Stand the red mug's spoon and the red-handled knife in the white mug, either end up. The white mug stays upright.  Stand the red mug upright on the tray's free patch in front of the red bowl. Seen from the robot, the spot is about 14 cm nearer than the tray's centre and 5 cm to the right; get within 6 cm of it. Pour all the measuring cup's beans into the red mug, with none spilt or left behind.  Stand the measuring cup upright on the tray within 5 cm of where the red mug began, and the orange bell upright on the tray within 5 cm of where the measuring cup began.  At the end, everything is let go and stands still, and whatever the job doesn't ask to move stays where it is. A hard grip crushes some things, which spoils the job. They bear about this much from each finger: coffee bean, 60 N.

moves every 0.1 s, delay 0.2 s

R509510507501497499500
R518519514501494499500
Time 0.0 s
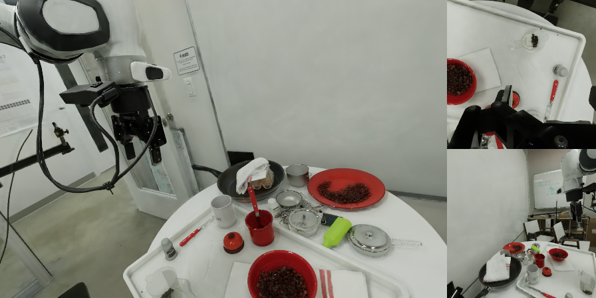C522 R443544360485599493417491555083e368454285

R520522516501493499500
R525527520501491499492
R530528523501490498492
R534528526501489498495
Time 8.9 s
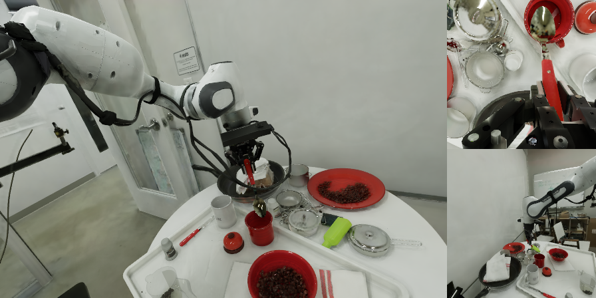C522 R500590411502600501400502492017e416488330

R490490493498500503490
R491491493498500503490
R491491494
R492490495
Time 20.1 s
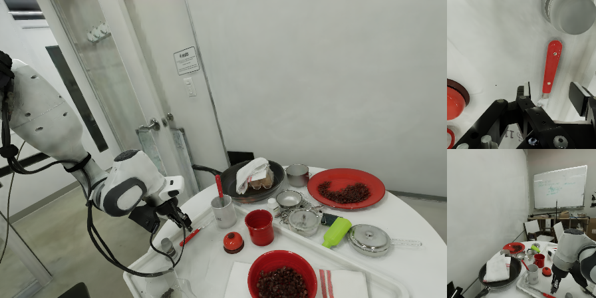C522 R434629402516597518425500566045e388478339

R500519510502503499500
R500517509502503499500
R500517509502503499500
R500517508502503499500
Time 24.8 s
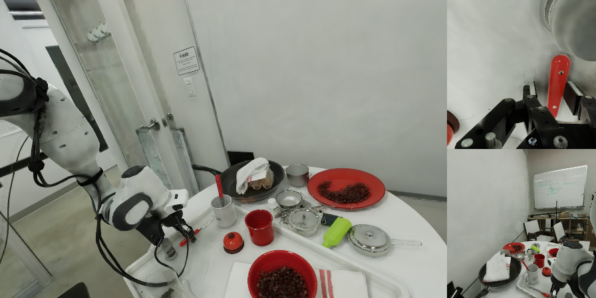C522 R434642404518597517429501570033e390488348

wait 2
R500500500500500500467
R500500500500500500467
R500500500500500500470
R500501499500500500479
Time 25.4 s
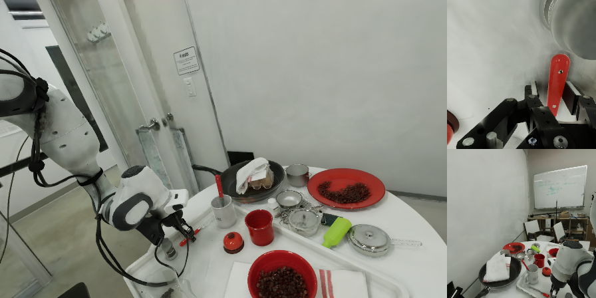C522 R434642404518597518429501570025e390488348

R500501499500500500484
R500501499500500500484
R500501499500500500484
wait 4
R495491503500499500490
R491481508500497500490
R489462510500497500490
R488446511500496500490
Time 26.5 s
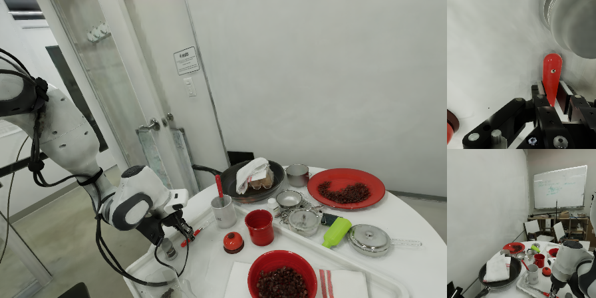C522 R434642404518597518429500570016e389487347

R491432508
R492423503
R494441499
R494463497
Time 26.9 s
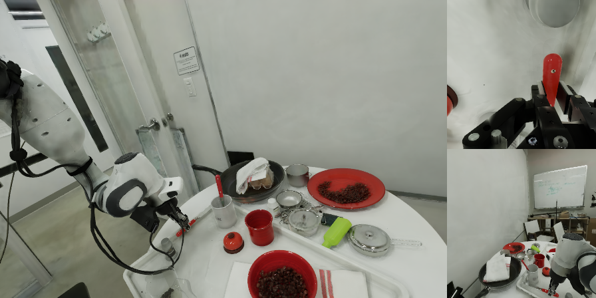C522 R433629408518597518427501568016e384480342

R494483496
R497495497
hold
R500498502
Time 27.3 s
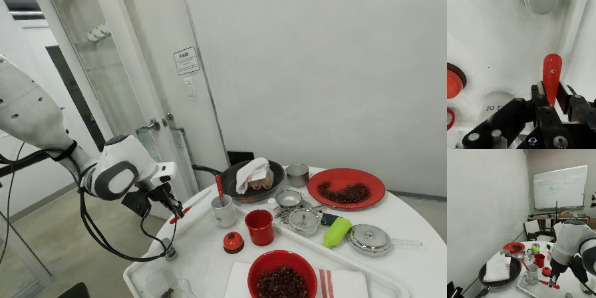C522 R431617407517597519427499568016e380472335

R500498503
R500498503
R500498503
R501498502
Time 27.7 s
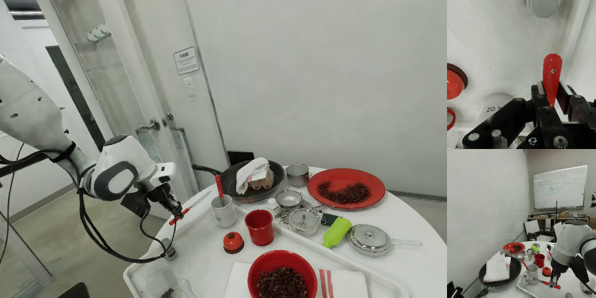C522 R431618406517597518426500567016e379472334

R501498502
R501499502
R501499502
R500500502
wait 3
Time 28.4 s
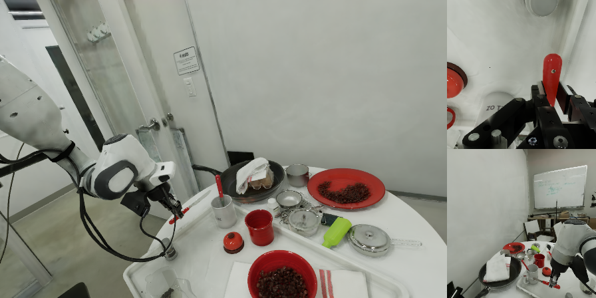C522 R431617407517597518426501567016e379471334

hold
R497493502499505504490
R494485504498509509490
R492475508497513514490
R491466510497516517490
R492462512498518519490
R493461512498520519490
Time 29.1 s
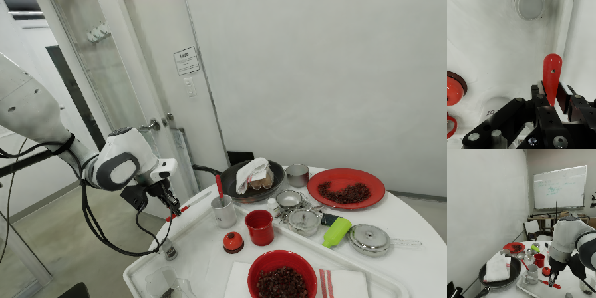C522 R430615408512598514431498572016e379470333

R495462513498520519490
R496464514498520520490
R498466516498520520490
R500467518498520520490
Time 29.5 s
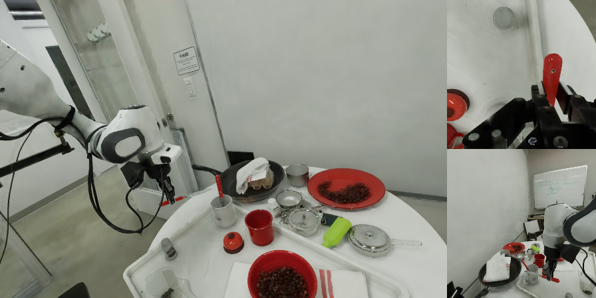C522 R427602411494599509449489585016e381467327

R503467519497520520490
R505468520497520520490
R509469522498520520490
R512473524498520520490
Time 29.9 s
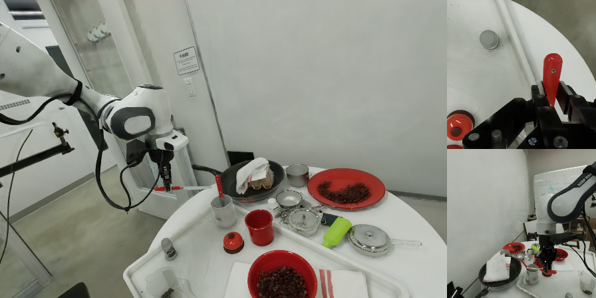C522 R427590414476597508469484594016e383466325

R515476525497520520490
R518478525497520520490
R520479526497520520490
R522480526497520521490
